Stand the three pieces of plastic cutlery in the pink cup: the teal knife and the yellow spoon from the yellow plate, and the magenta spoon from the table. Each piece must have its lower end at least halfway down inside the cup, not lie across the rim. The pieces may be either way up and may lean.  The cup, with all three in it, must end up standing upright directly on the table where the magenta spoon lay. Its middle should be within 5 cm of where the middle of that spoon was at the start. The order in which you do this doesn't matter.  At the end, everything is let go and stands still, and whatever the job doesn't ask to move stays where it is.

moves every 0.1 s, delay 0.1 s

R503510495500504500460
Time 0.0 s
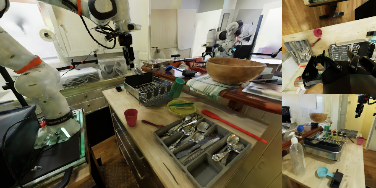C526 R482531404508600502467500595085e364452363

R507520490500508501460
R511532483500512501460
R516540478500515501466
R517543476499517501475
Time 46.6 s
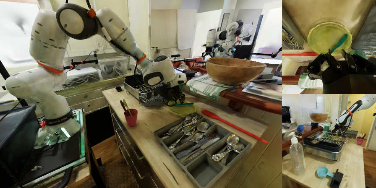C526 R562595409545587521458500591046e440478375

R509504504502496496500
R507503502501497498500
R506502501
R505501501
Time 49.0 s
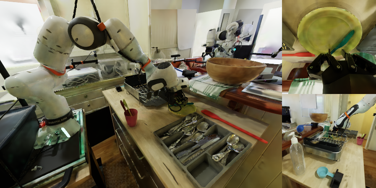C526 R569601412547585525455499589046e447486374

R503508499
R503505499
R503503499
R503501499
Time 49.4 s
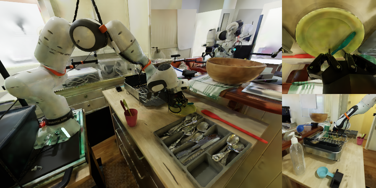C526 R569603412547585525455498589046e448488374

R502500499
R502499499499502499489
R501499499499502500489
R500499499499501500480
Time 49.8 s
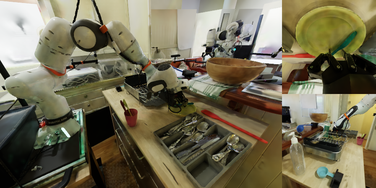C526 R570604412548585524456499590044e448488375

R500498499500501500489
R499498499500500500465
R499498498500500500475
R499499498500500501476
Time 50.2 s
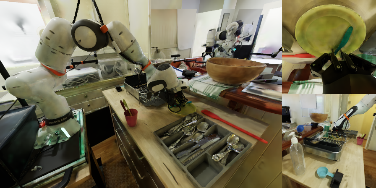C526 R570603412548584523457500590019e448488376

R499499499500500501485
R498499499500500500486
R498499499500500500486
R498499499500500500486
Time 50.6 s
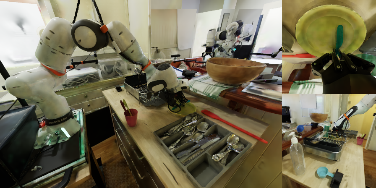C526 R570603412548584523457500590014e448488376

R498499499
R498499499
R498499500
R498499500
